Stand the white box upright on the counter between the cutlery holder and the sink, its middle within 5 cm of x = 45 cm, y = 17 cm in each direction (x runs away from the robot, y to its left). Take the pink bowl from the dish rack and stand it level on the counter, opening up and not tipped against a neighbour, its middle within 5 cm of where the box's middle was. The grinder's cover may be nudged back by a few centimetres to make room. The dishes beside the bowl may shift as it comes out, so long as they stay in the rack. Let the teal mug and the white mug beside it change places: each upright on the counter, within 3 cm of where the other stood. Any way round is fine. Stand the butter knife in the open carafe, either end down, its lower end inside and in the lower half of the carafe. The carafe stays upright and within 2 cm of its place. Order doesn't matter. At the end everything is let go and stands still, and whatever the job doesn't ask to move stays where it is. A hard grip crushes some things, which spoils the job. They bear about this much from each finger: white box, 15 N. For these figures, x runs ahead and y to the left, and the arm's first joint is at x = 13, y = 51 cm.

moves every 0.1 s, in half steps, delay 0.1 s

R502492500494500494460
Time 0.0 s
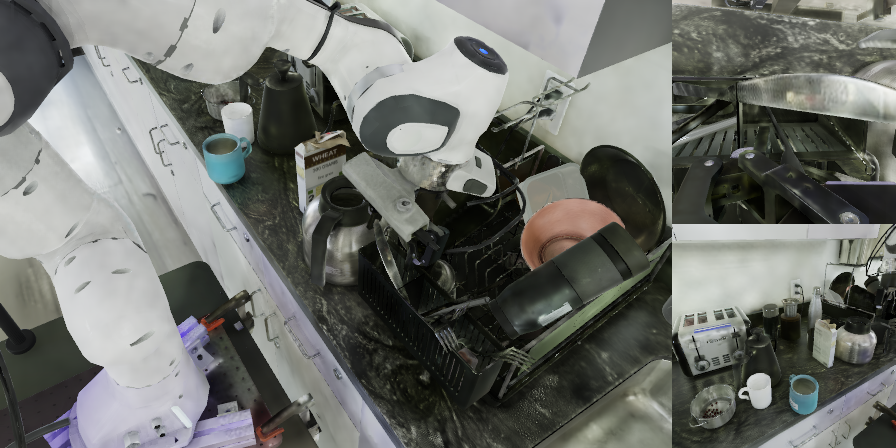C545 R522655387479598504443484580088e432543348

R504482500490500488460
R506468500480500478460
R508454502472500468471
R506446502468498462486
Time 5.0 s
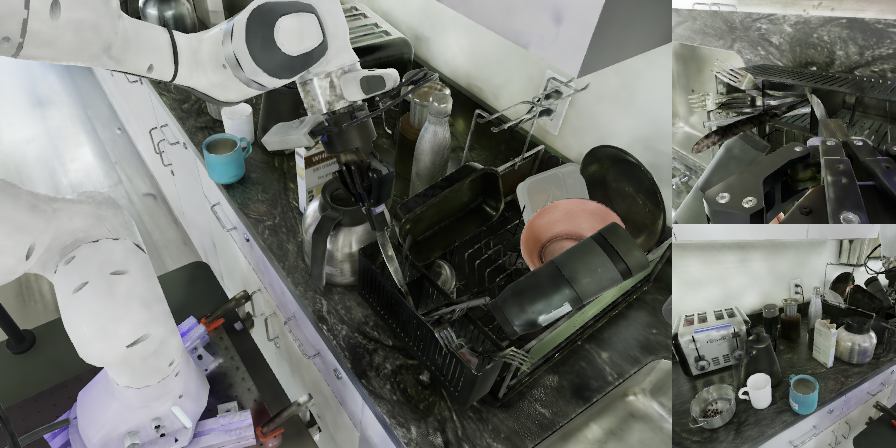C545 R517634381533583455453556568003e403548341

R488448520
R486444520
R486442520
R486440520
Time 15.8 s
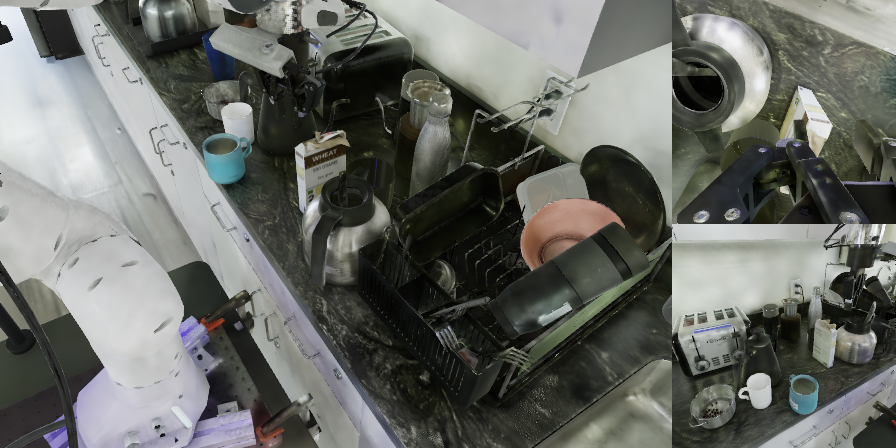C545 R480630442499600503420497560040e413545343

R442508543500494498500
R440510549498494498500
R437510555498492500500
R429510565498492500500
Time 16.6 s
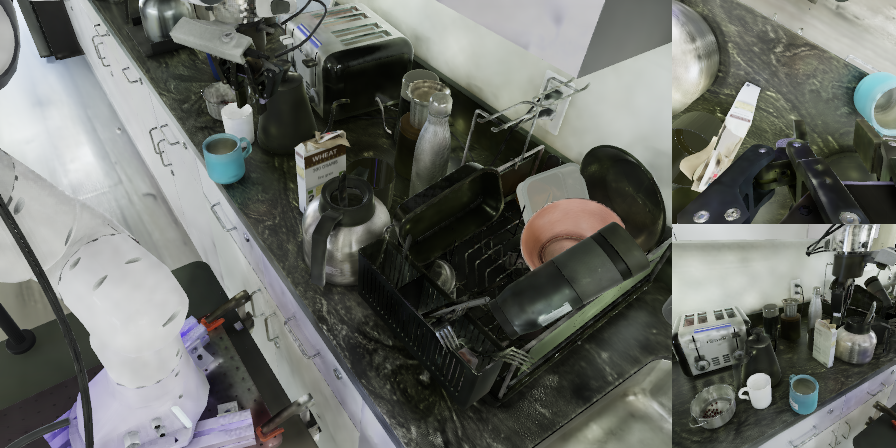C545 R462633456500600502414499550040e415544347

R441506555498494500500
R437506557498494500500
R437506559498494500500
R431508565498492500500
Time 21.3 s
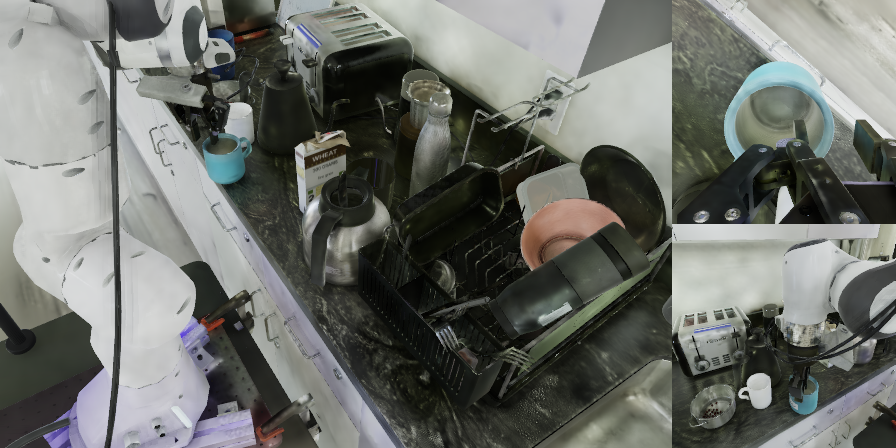C545 R431673483501600500405501532040e435548380

R498532502
R498522502500500502490
R500510502500500502490
R500504502500500500482
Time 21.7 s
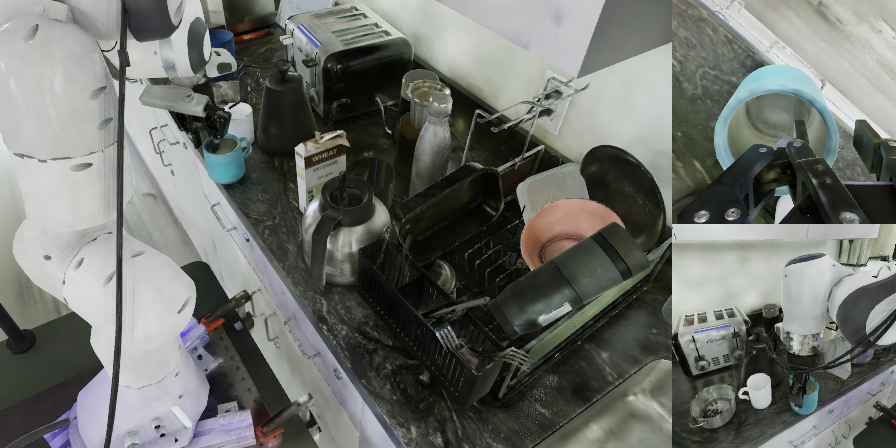C545 R430677484500600500405500532035e436549383

R500502500500500500491
R500500500500500500483
R500500500500500500490
R500500500500500500478
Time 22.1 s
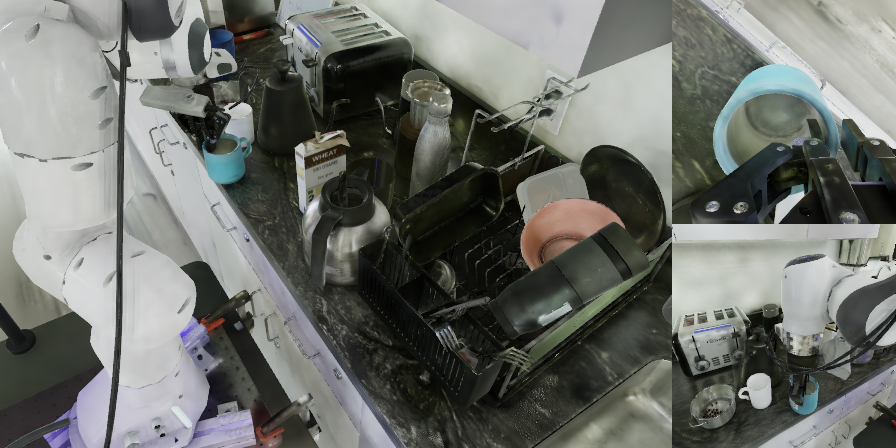C545 R430677484500600500405500532018e436549383

R500500500500500500486
R500486500500500500488
R500474500500500500492
R500464500500500500492
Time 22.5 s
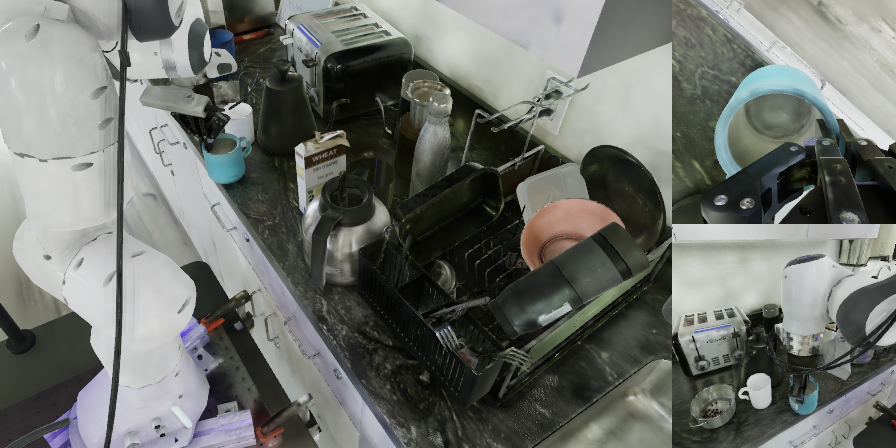C545 R430677484500600500405500532008e436549383

R500452500500500500492
R500454498
R500458494
R498464490
R498468488
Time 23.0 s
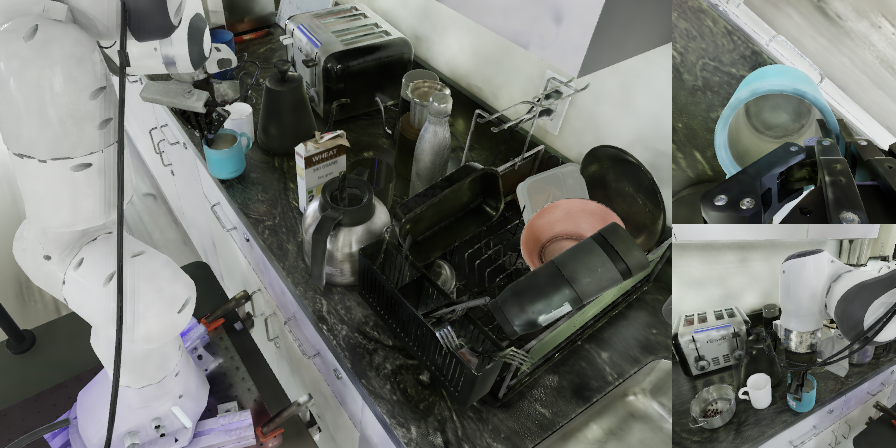C545 R431675485501600501405500532008e436549382

R498472490
R498480492
R498490494
hold
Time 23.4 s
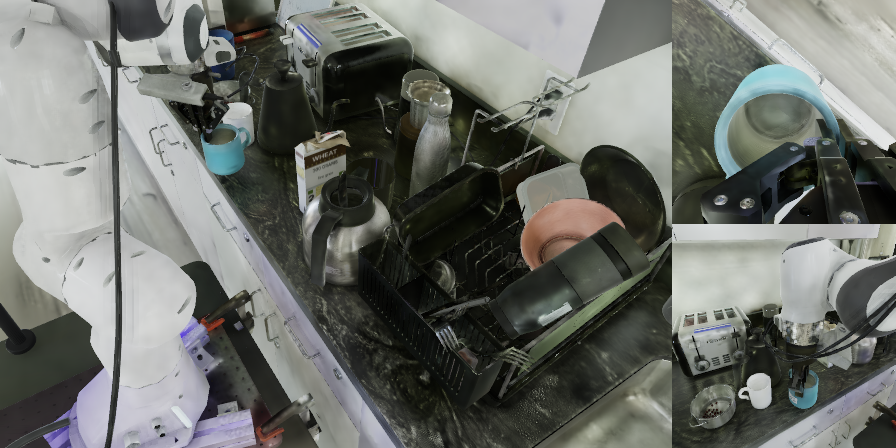C545 R431671484501600500405501532008e434548380

R500508498
R500510498
R502508500
R502506502
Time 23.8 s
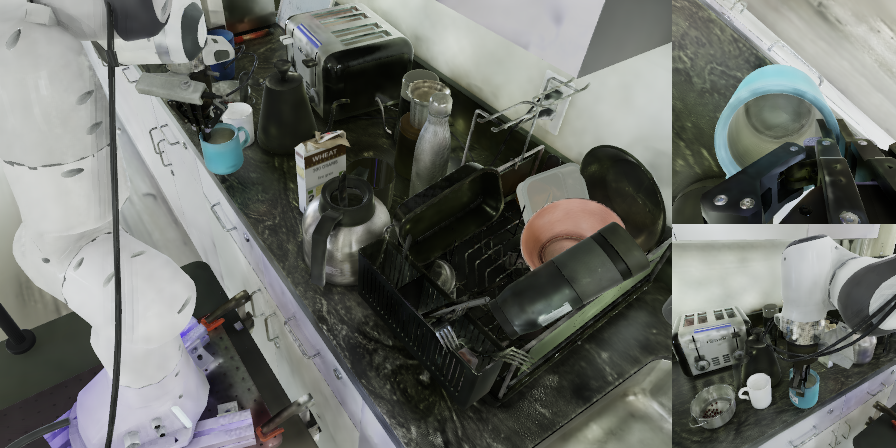C545 R430671483501600500405501532008e434548379

R502504504
R502504504
R502504504
R500504504
R500504506
R498504506
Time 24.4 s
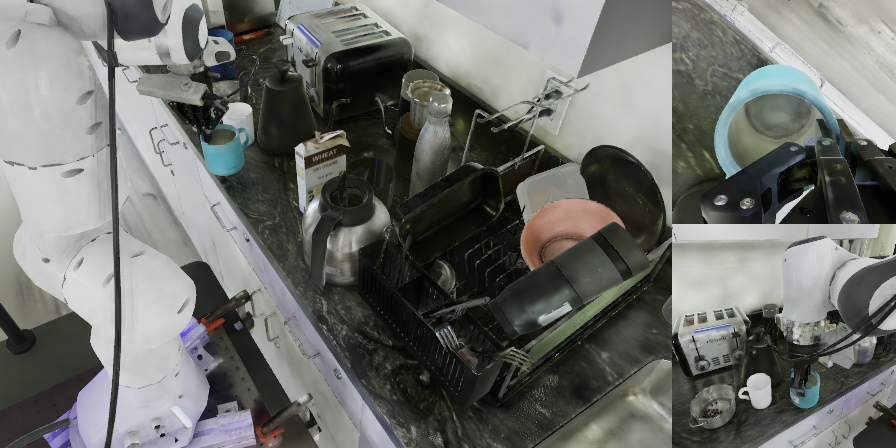C545 R431671483501600500405501532008e434548379

R498504504
R498504504
R498504502
R498504502
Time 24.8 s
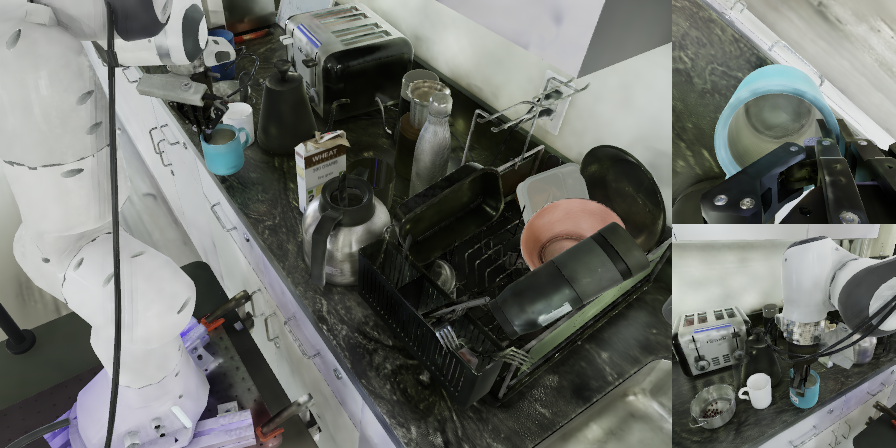C545 R431671483501600500405500532008e434548379

R500502502
hold
hold
hold
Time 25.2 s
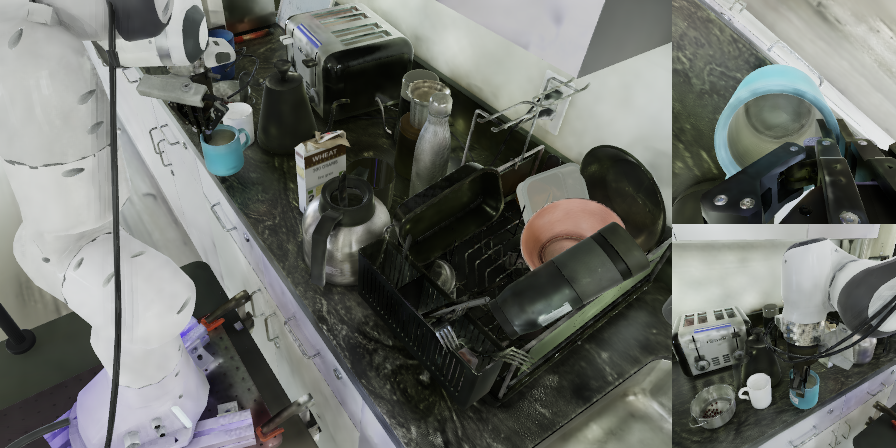C545 R431672483500600500405500532008e434548380

R498498510500508500492
R498496518500516500492
R496494534500530500492
R496494546500540500492
R495494556498546500492
R495496560496550498492
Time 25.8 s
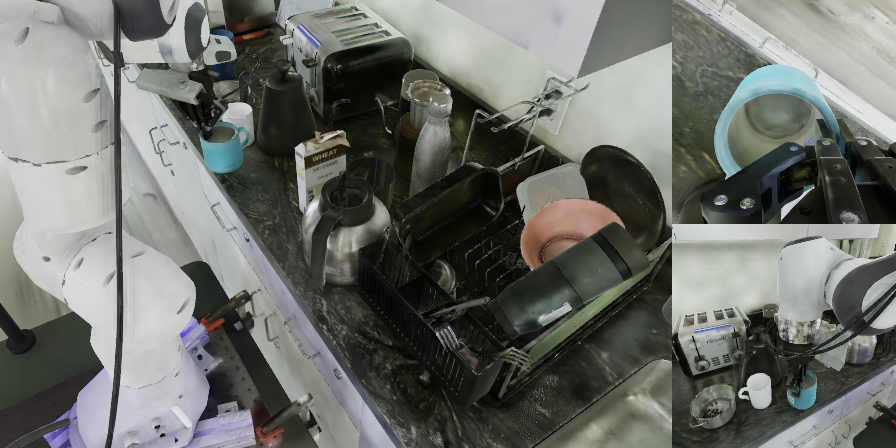C545 R430671487499600502410498544008e435548382

R495498560494552496492
R497502558494550496492
R500504542494536496492
R504514532494528494492
